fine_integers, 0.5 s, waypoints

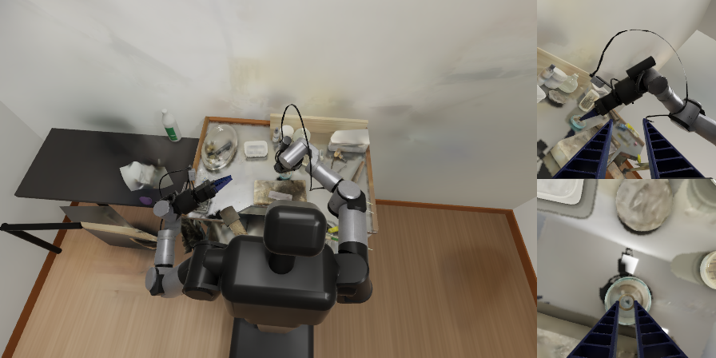R 540 -14 29, 32 12 -94, 35 -94 0, 20. L 383 218 204, 54 -80 25, -67 -24 70, 40. Camera -190 26 1240, 49 3 -87, 8 -100 1
53956,-1448,2943,-29829,-5434,-5335,1957,38306,21823,20369,14079,-1148,11424,3974

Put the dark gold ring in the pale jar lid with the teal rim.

53927,-1614,1782,-29844,-5426,-5347,740,38304,21813,20392,14090,-1154,11427,4010
